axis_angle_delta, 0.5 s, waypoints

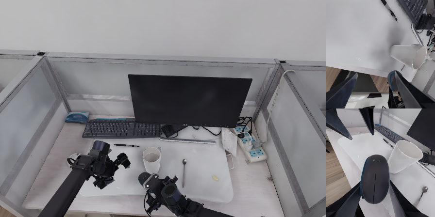R 265 82 148, 58 63 -52, 79 -58 19, 58. L 298 230 178, 36 -30 -88, 55 -70 46, 87. Camera -114 0 1009, 70 7 -71, 11 -99 0

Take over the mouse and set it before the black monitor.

right position: 6.6 -12.0 -1.8; rotation: 0.59 0.55 -0.59 8.2; gripper: 1.7
left position: 2.7 -1.9 -2.1; rotation: 0.02 -0.75 -0.66 36.8; gripper: 8.8
